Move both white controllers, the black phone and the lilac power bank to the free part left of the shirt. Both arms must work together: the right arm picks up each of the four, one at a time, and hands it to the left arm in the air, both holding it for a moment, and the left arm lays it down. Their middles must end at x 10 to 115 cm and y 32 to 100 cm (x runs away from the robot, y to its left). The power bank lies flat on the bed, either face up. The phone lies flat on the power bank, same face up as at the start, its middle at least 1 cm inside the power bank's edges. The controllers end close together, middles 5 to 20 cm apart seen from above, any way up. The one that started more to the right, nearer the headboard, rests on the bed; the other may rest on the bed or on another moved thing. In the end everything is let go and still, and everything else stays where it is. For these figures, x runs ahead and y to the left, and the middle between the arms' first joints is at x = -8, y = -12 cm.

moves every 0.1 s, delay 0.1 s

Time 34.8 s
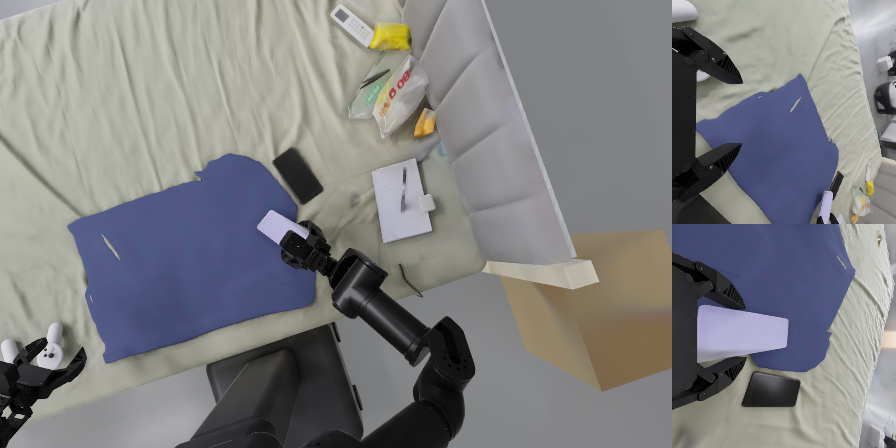C588 R467782250446578532552500586080e549687182 L338761190521578559594499467095e335671081

R433471482501476501490 L550498538500527500500
R430481482501475501490 L548497540501527501500
R428488481501475501490 L546497540502528501500
R430492482501475500490 L547497541501527500500
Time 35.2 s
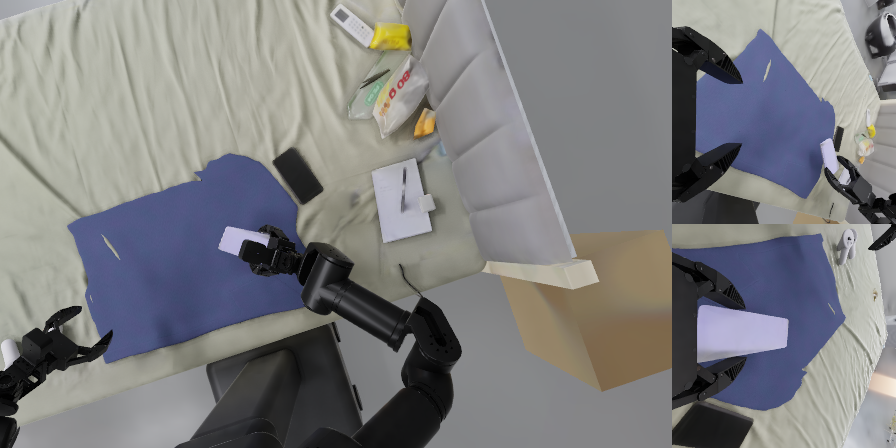C588 R440774242438577512519500598080e540689191 L359760204542578546574499433095e328676099

R432494482500475500490 L548496543502526500500
R432493483500475500490e447511525 L548494544502526500500
R438494485501477500490e448508521 L542495538502524500500
R444494486501480501490 L536496535502521501500
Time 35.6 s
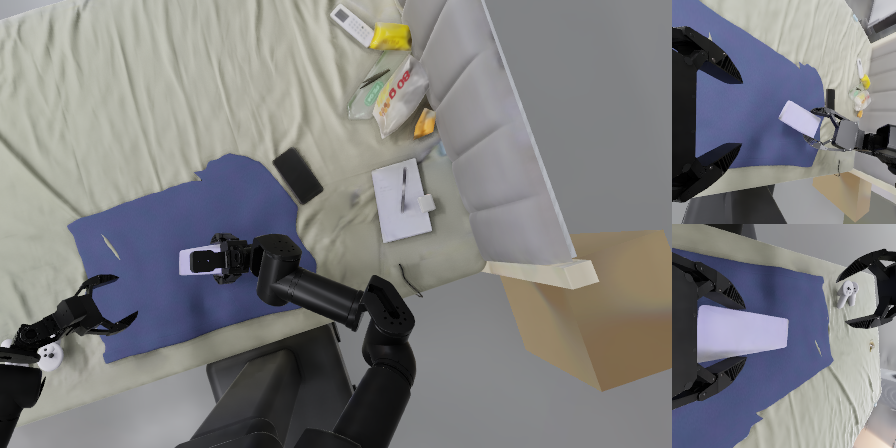C588 R413772233438578489483501599080e523694200 L379759219557577528544499410095e332687118

R463497492501486500490 L524499524501514501500
R476498497501492500490 L516498517501509500500
R490499500501497500490 L504500507500504501500
R495498501 L501500503
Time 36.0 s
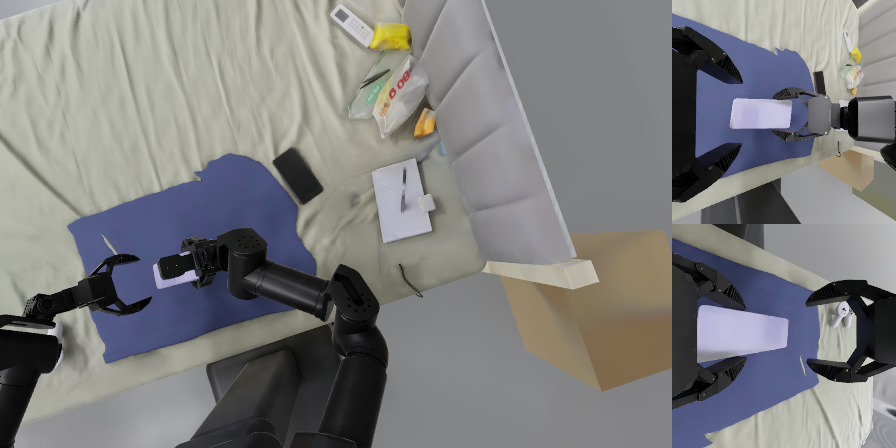C588 R402772230440578481470501595080e511694205 L387759225561577520530500405095e336691130

R498499501
R498498501
R499498501
R499498501
R499499501
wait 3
